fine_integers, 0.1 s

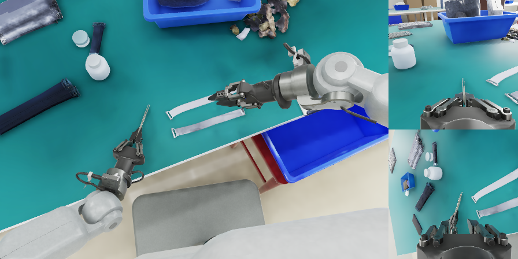R 415 -80 208, 20 74 -64, -17 -62 -77, 36. L 424 139 25, 84 -35 -42, -38 -92 0, 6. Camera 121 21 1040, 26 -4 -96, -15 -99 0
41473,-8003,20759,-22519,3062,-1381,3607,42410,13895,2457,24344,-4821,15619,593

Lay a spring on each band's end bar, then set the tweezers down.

41451,-7987,20740,-22519,3059,-1387,3572,42437,13865,1772,24359,-4812,15589,472
